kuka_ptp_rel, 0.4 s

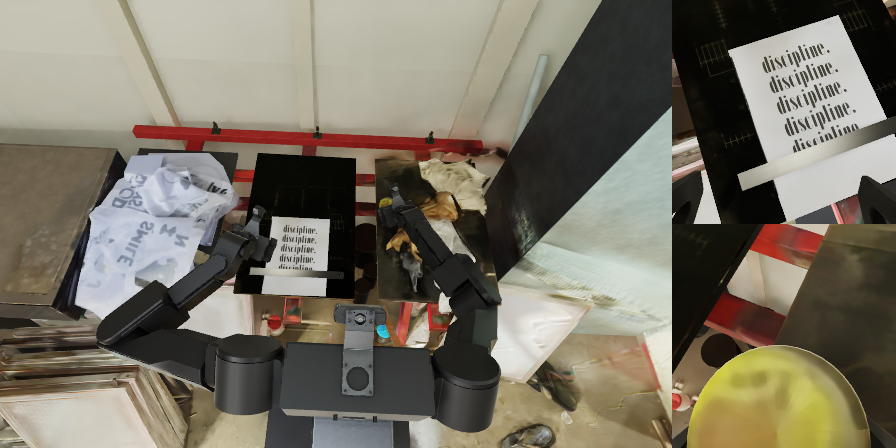R joints -47 21 53 -61 -47 -4 40, 636 -124 76, 64 30 -71, 43 -90 0, 66. L joints 32 -61 -39 124 61 27 -67, 402 271 229, 54 -20 -82, -36 -93 -1, 84. Camera -123 47 1238, 51 1 -86, 5 -100 2

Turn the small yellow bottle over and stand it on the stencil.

R: PTP_REL {A1 -0.06, A2 0.03, A3 0.11, A4 -0.01, A5 0.00, A6 -0.10, A7 0.21}
R: GRIP(48.0)
L: PTP_REL {A1 -0.97, A2 0.53, A3 1.12, A4 -0.66, A5 2.58, A6 0.93, A7 2.47}
L: GRIP(85.2)
